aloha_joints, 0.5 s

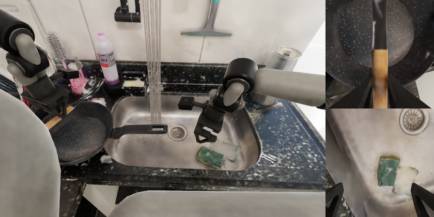R joints -53 48 -63 -126 49 76 -10, 398 -79 234, 8 15 -99, 92 -38 2, 89. L joints -65 81 -59 -108 66 75 -20, 394 374 315, 2 -2 -100, -37 -93 1, 19. Torso joints 680. Base. Camera 65 60 682, 70 0 -72, 1 -100 1
[-1.128, 1.408, -1.033, -1.880, 1.154, 1.313, -0.357, 0.21, -0.925, 0.834, -1.103, -2.192, 0.852, 1.328, -0.176, 0.99, 0.680, 0.000, 0.000, 0.000]

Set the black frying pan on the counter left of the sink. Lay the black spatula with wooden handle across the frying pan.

[-1.128, 1.408, -1.033, -1.880, 1.154, 1.313, -0.357, 0.00, -0.873, 0.898, -1.261, -1.960, 0.622, 1.103, -0.290, 1.00, 0.680, 0.000, 0.000, 0.000]
